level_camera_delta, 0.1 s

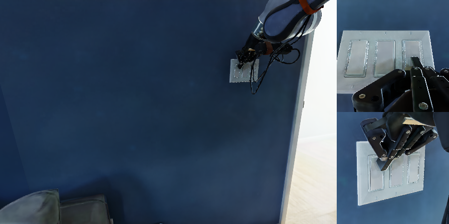R 353 -21 828, -16 70 69, -97 0 -23, 0. Camera 397, -1 23 97, 100 4 0

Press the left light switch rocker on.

R497499508500498500499
